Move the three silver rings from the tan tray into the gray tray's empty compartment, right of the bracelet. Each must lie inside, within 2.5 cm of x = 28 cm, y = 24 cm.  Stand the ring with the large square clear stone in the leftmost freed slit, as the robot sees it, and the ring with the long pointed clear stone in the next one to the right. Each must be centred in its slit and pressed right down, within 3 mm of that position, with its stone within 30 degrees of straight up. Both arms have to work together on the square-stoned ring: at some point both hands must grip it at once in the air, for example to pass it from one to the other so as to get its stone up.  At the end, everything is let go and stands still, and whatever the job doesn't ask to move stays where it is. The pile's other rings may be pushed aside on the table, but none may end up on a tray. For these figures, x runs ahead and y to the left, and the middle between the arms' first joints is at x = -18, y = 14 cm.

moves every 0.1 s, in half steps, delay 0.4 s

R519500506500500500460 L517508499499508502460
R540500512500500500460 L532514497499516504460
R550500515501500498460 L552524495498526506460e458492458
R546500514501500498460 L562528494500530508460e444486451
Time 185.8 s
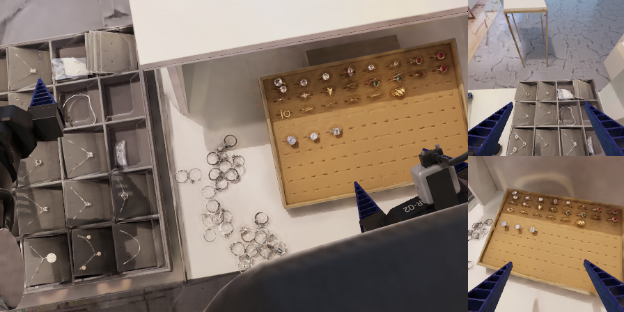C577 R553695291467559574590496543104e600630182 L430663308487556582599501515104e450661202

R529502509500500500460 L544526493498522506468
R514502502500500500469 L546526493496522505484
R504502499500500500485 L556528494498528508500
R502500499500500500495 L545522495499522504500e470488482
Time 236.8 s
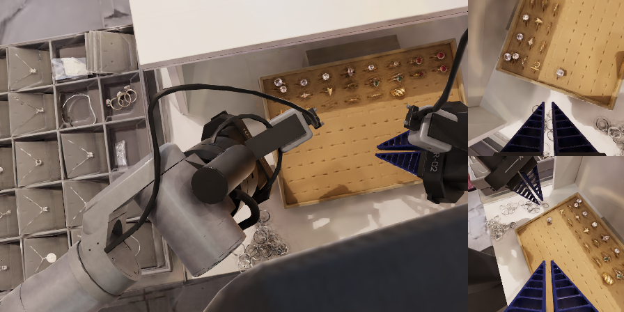C577 R547689294430570517523499597009e634593251 L508703299533583545553523418012e438651228

L462512493493464502500
L468512494495470503500
L475512494497478503500
L486514498498488501500e496496507
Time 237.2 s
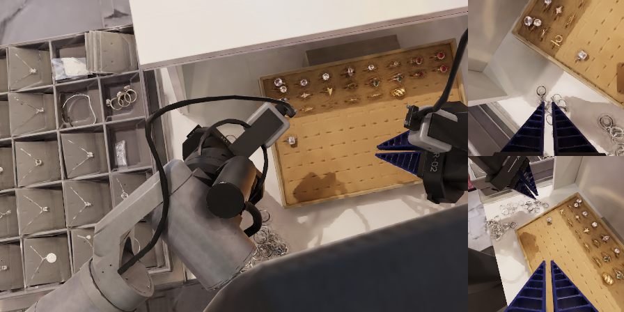C577 R547689294430570517523499597009e634593251 L500706298518586549573522435012e441654223

L493516502498494499500e490492512
L494514506
L497512503499498502500
L497512503
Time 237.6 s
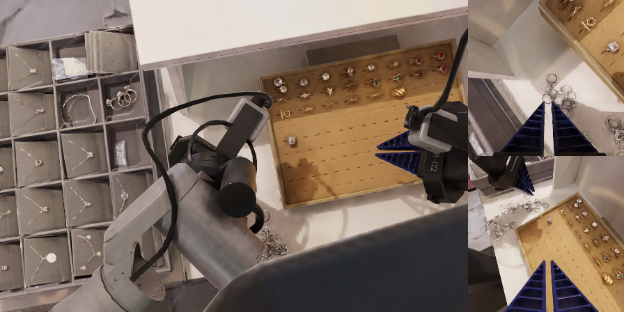C577 R547689294430570517523499597009e634593251 L494708297507587548584521450012e444656222

L499512504500498500500
L497512503
L499508502e493494510
Le493494510
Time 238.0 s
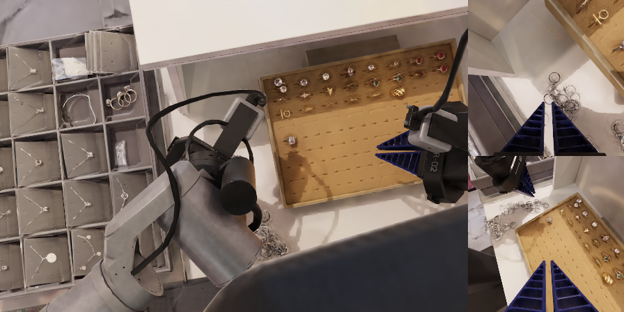C577 R547689294430570517523499597009e634593251 L493711298506588548585521452012e443655223

hold
hold
hold
L501508504498498499500
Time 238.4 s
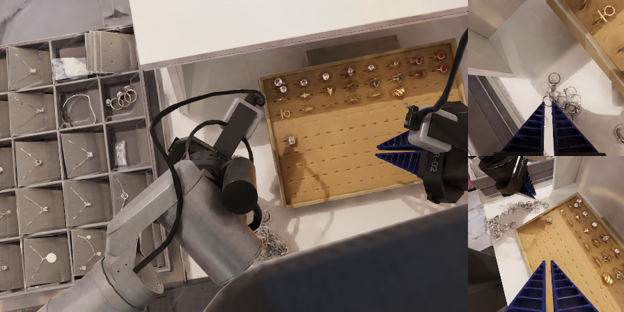C577 R547689294430570517523499597009e634593251 L493712298505588548586520453012e443655224

L500516506496496499500
L502518507496496499500
L501516509496496499500
L502510507e497492518
L503506505e493490517
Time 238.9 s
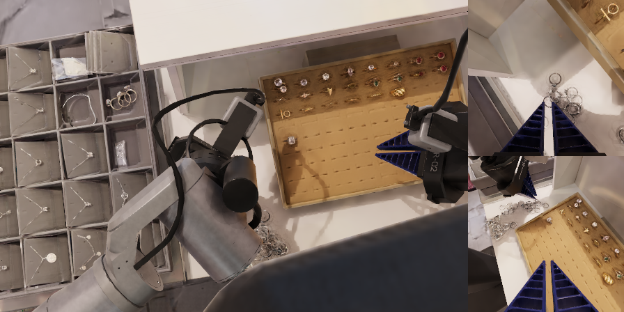C577 R547689294430570517523499597009e634593251 L493714299505588547586520453012e443654225

L499504502
hold
hold
hold
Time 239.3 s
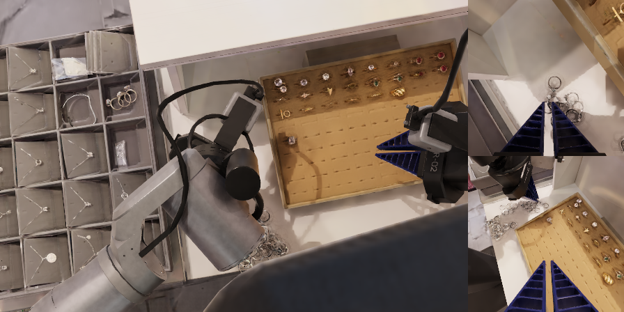C577 R547689294430570517523499597009e634593251 L494716300505589545587518455012e444654226

hold
hold
L500500500498500499489
L500500500498500499489
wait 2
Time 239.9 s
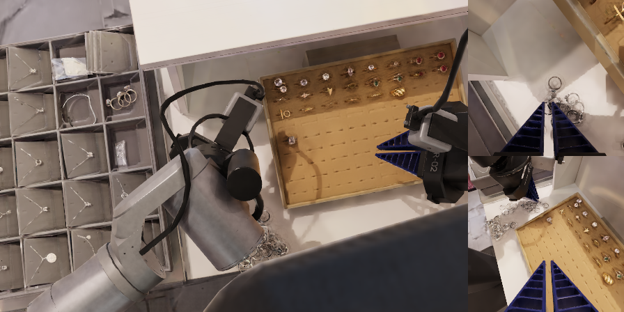C577 R547689294430570517523499597009e634593251 L494717300505589545587519454012e444653227

hold
hold
hold
hold
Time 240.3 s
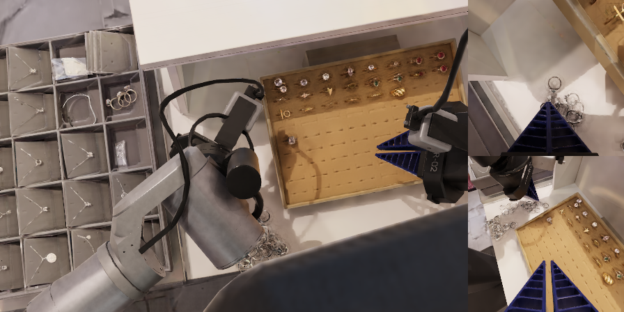C577 R547689294430570517523499597009e634593251 L494717300505589545587518454002e443653228

L500490500
L501480498
L502462494
L499454489
L502468494
L502488501
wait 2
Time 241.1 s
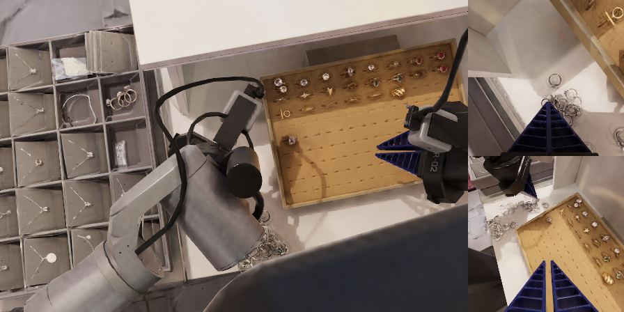C577 R547689294430570517523499597009e634593251 L493712299505590544587518454002e443653228

L503492497507506498499
L507486492512512495499
R492498498493500504517 L515484479517522493499
R485496493485502508517e502534486 L520478477522526490499
R476494495478504512510e500550485 L521476473522528490499
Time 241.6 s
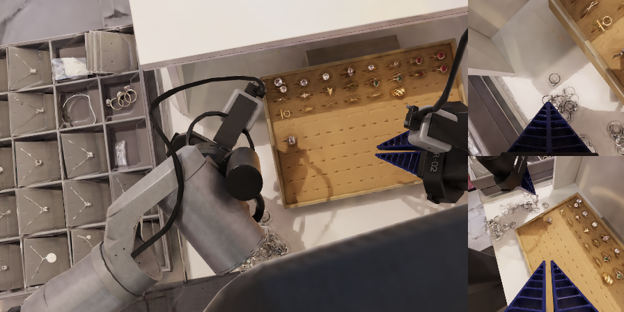C577 R547689294430570517523499597009e634594250 L493709298505589545587518454002e441652227

R469494491471504514500 L523476473522528490499
R466492494471504514500 L521476473522528488499
R467492492471506514500 L520476470522530488499
R466492489469506513500e486560498 L519476472522528490499
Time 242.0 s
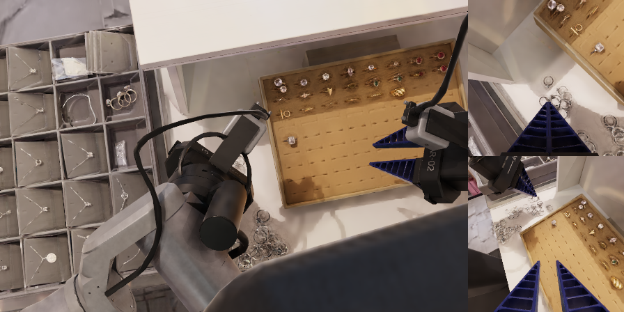C577 R544688292427568512523508597025e634598249 L496705296518582555580521444002e433652220

R466494489468504515500e482564499 L521476473522528490499
R466492494470504516500 L521476471522528490499
R467494490471504514500 L517478472522528490499
R466494488468504515500 L520478470522528490499
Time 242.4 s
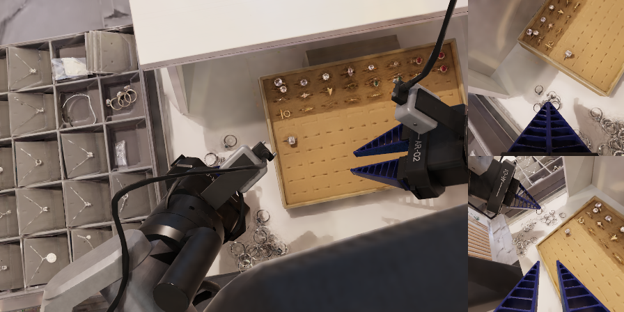C577 R537687289421561499524532592026e632608250 L500700291536569562569525432002e423648211

R466494488468504515500 L517480472522528490499
R467494490469506513500 L517480472520528489499
R466492489469506513500e470548501 L515480473521526492499
R468494488471504514500e471546499 L516480476521524492499
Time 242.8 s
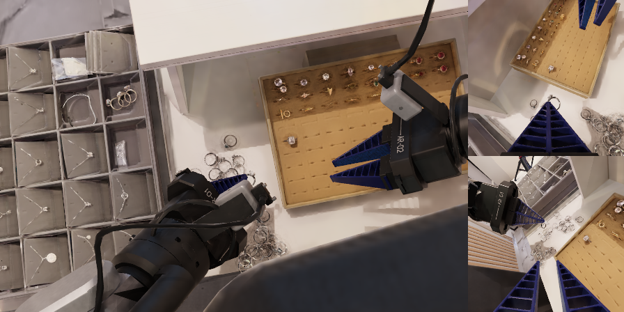C577 R530685286414550489521555581026e628619251 L504694286554555564556533424002e415643204

R475496494476504511500 L513486477517522493499
R480498496481502509500 L510490482512518495499
R489498496490502505500 L505496491507510498499
R492502498495502503500 L504498495504504499499
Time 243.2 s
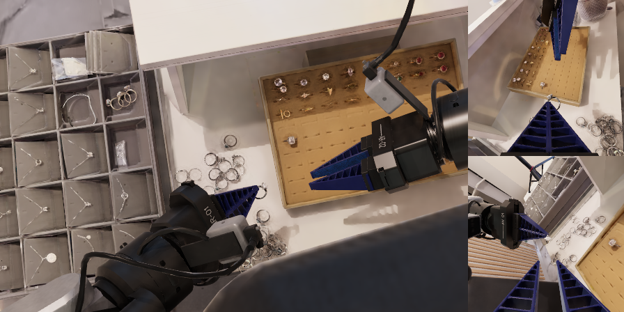C577 R522683283409536481516576563026e623628252 L509688281571538559543543420002e410638201

R491504495 L502498494502504499499
R489504495496500501500 L504496495503504497499
R489504496 L501498496504504499499
R490504497498500501500 L502498494504504499499
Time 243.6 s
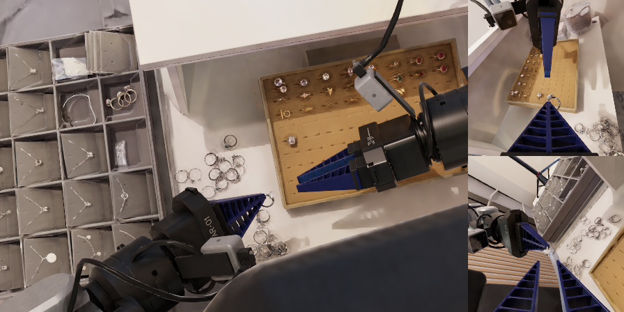C577 R519682282407530479514581557026e620632252 L510686279577533555537547420002e408636202

R490504497496502501500 L504496495502506499499
R492504498 L501500496
R496502499
hold
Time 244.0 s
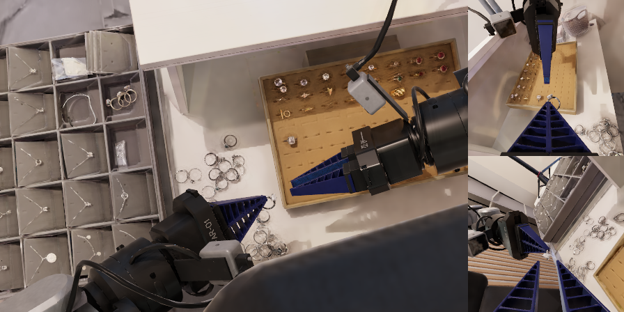C577 R517683281407529478513583555026e619633252 L511685278579531554536548420002e408636201

hold
hold
hold
hold
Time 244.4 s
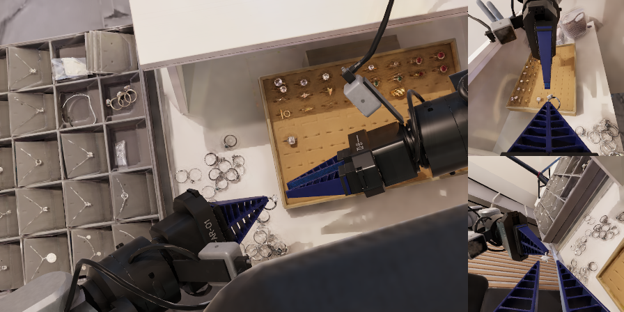C577 R516683280406528479513584553026e619634252 L511685277580530552534549420002e408635202

hold
R495502496509502499500
R489504495514506496500
R488502490514506496500
R494498494507504498500
R494498494506502500500
R494502494509504497500
R492502491509506497500
R494500492507502498500
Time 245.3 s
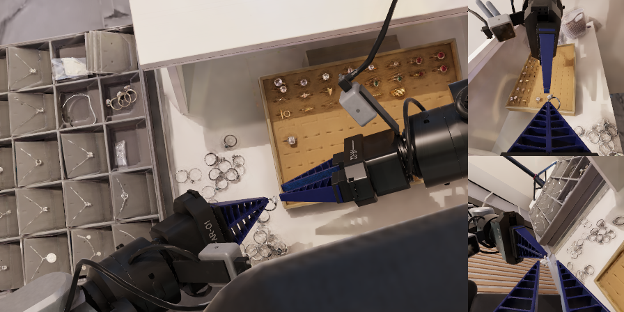C577 R514684279407532484517579559026e621633249 L511685277580530552534549420002e408635202

R495502494504502499500
R497502497505504497500
R497500495
hold
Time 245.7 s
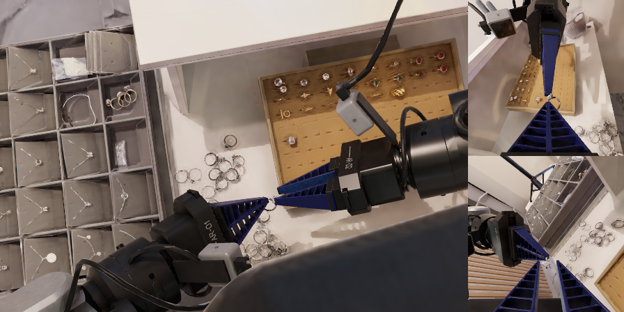C577 R512684278407535489520575563026e622632247 L511685277580530552534549420002e408635202

hold
hold
hold
hold
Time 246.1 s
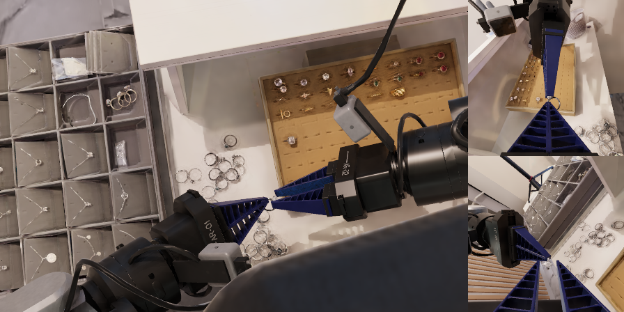C577 R511684278407536492522573565026e623631246 L511685277580530552534549420002e408635202

R502502501500500500475
R500502500500500500475
R500500500500500500487
R500500500500500500487
R500500500500500500487
hold
